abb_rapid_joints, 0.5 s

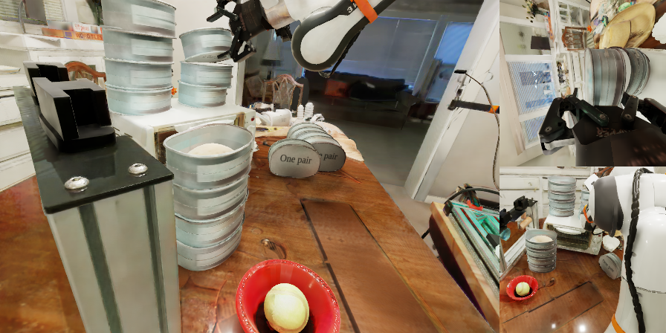R joints 8 22 -19 -112 -15 200 -70, 801 -85 376, 90 -12 -43, -42 6 -90, 88. Camera 443 549 363, 29 -85 -44, -92 -37 10
MoveAbsJ [8.2,21.6,-19.0,-112.5,-15.4,200.1,-69.7], vmax, fine, tool0;
g_MoveTo 88.4;

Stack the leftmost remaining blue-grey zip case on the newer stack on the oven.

MoveAbsJ [5.4,22.4,-16.0,-110.1,-16.6,197.4,-69.5], vmax, fine, tool0;
